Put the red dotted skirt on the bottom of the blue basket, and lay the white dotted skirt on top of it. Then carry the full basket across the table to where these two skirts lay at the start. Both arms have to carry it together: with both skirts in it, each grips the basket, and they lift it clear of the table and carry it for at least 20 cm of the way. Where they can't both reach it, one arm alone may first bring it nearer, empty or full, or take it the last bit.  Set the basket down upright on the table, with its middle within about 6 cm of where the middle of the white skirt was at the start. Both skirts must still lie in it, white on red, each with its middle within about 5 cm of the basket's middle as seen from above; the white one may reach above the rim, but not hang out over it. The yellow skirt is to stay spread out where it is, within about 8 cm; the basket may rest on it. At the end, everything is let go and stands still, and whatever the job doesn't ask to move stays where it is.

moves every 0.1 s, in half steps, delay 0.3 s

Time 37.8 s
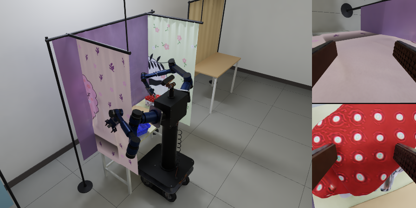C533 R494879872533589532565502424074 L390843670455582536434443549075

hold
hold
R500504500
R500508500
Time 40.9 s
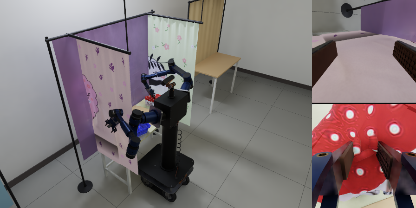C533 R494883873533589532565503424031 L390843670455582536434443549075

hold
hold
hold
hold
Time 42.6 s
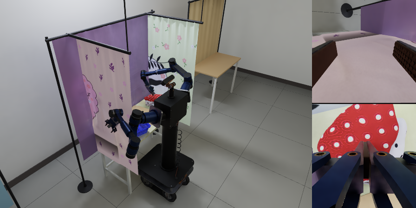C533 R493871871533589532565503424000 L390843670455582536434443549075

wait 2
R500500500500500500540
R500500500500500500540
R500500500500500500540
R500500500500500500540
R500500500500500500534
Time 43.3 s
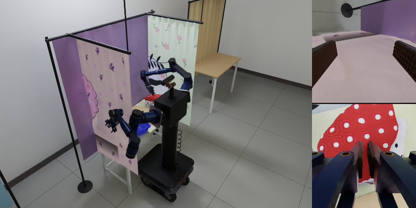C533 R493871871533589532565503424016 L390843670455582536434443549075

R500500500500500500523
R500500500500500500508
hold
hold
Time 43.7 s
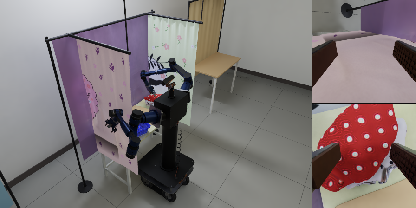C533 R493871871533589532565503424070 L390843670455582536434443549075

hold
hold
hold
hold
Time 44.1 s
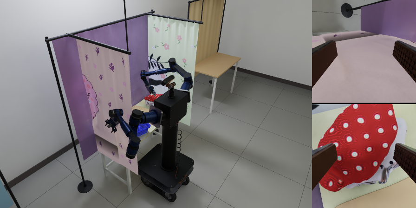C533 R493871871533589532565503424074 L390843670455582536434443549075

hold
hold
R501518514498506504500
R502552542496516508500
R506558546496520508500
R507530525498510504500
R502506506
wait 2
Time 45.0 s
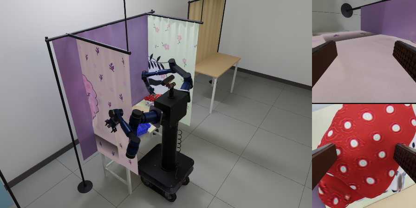C533 R494880877532591527558504419074 L390843670455582536434443549075

hold
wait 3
R500502500
R501506502
R501506502
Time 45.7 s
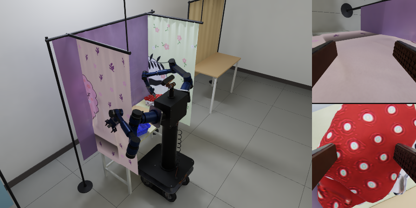C533 R494881878532591527558504418074 L390843670455582536434443549075

R502506499
R502506499
R500506500
R500504500
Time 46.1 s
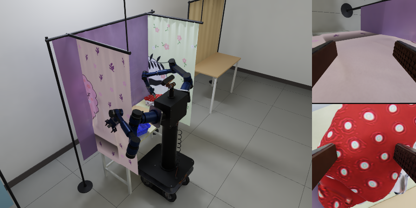C533 R494881878531591527558504419074 L390843670455582536434443549075

R501504502
R501506502
R500506500
R500504500
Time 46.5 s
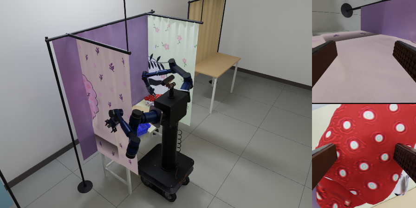C533 R494882878531591526558504419074 L390843670455582536434443549075

R500504500
R501506502
R501504502
hold
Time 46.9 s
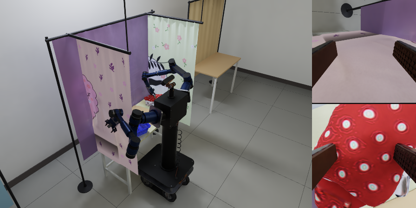C533 R494883878531591526558504419074 L390843670455582536434443549075

hold
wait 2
R500500500500500500460
R500500500500500500460
R500500500500500500460
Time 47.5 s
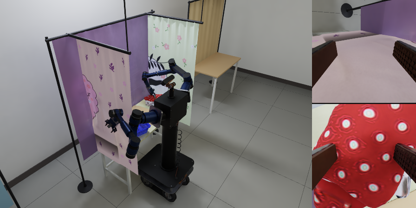C533 R494883878531591526558504419074 L390843670455582536434443549075

R500502500500500500460
R499502498500500500462
R501504494499498498467
R500498497499500498467
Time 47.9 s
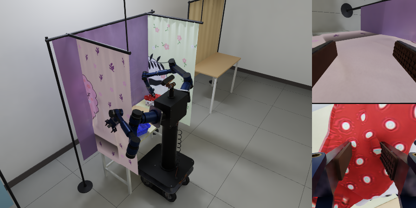C533 R494882879531591527557505418036 L390843670455582536434443549075

R500500500500500500467
hold
hold
hold
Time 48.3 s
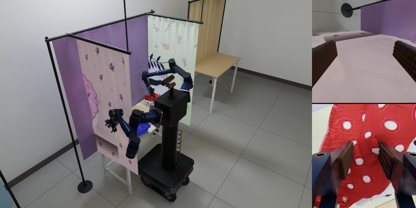C533 R494882879532591527557504418033 L390843670455582536434443549075

hold
R502488499500500500514
R502476499500500500509
R499482498500500500508
R498482501
R500478500
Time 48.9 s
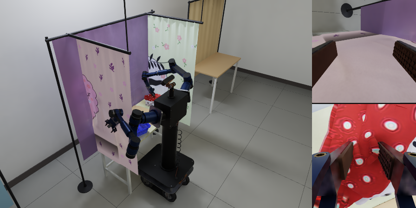C533 R494881878532591527557504418037 L390843670455582536434443549075

R500486500
hold
hold
hold
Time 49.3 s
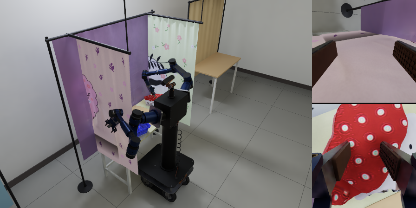C533 R494877878532591527557504418041 L390843670455582536434443549075

hold
hold
hold
hold
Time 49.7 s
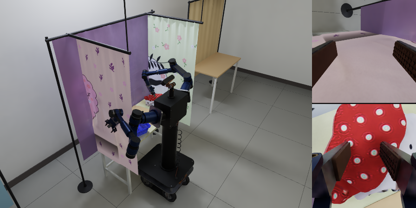C533 R494877878532591527557504418041 L390843670455582536434443549075

hold
R498504501
R498510501
R500510500
R500508500
R500508500
R500508500
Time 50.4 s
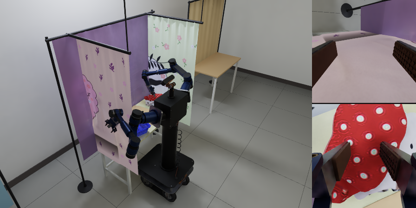C533 R494877878532591527557504418041 L390843670455582536434443549075

R500508500
R500506500
R500506500
R500506500
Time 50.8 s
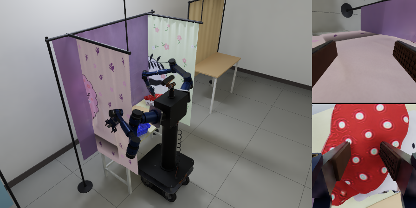C533 R494879878532591527557504418041 L390843670455582536434443549075

R500506500
R501504502
R501504502
R500504500
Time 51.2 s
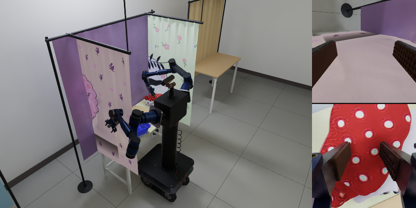C533 R494880878532591527557504418041 L390843670455582536434443549075

R498506501
R498506501
R500506500
R500504500
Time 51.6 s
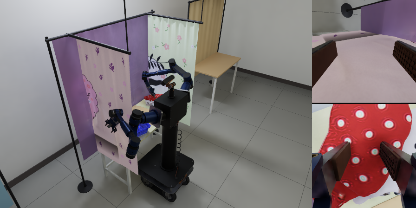C533 R494881878532591527557504418041 L390843670455582536434443549075

R500504500
hold
hold
hold
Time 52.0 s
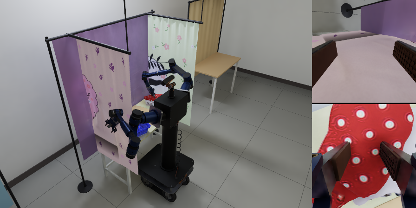C533 R494882878532591527557504418041 L390843670455582536434443549075

hold
R500500500500500500460
R500500500500500500460
R499500498500500500469
R500500500500500500470
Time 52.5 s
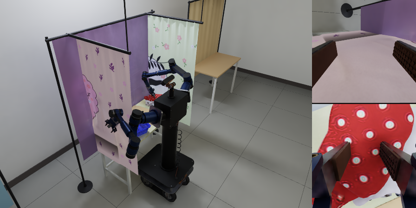C533 R494882878532591527557504418037 L390843670455582536434443549075

R500500500500500500470
R500500500500500500470
hold
hold
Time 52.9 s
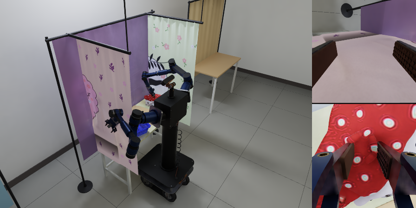C533 R494882879532591527557504418031 L390843670455582536434443549075

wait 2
R500496500500500500514
R500492500500500500508
R503482498500500500507
R506474498
R504478499
R504490499
R504496499
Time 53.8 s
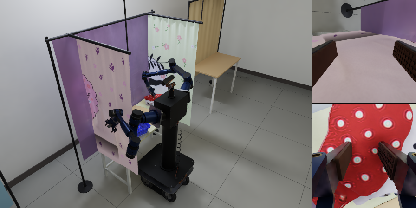C533 R495880878532591527557504418038 L390843670455582536434443549075

R504498499
R504498499
R504498499
R504498499
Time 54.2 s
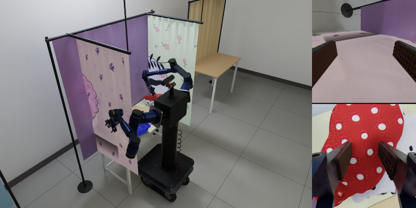C533 R496878878532591527557504418038 L390843670455582536434443549075

R504498499
R504498499
R503498498
R503498498
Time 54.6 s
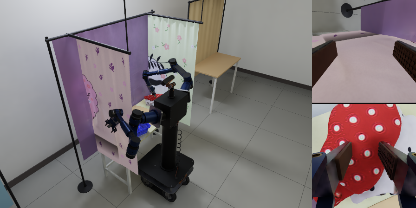C533 R496878878532591527557504418038 L390843670455582536434443549075

R506498498
R504498499
hold
hold
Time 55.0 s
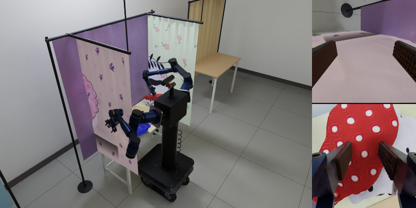C533 R497877877532591527557504418038 L390843670455582536434443549075

hold
hold
hold
hold
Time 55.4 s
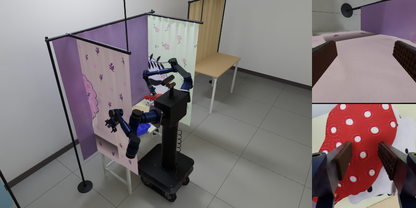C533 R498877877532591527557504418038 L390843670455582536434443549075

hold
R497504502500500500487
R495506504500500500487
R495508504500500500491
R495508504
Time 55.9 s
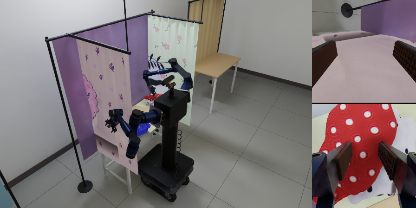C533 R498877877532591527557504418038 L390843670455582536434443549075

R497504502
R498504501
R500506500
R500508500
